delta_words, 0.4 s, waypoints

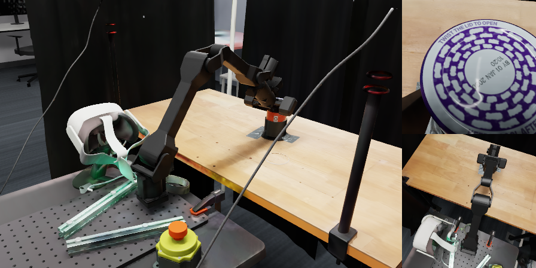R 273 453 1242, 49 68 54, 75 -1 -67, 68. Camera 547, 0 40 92, 100 0 0

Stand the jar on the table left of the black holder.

R up 83 away 1 tipaway 0 close 41
